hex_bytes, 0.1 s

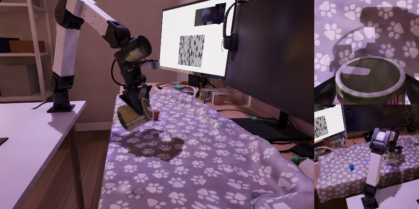R -42 197 645, 34 92 -20, -25 -11 -96, 79. Camera 295, 0 27 96, 100 0 0

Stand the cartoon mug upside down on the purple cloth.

82A8367F17C08DA8464B5
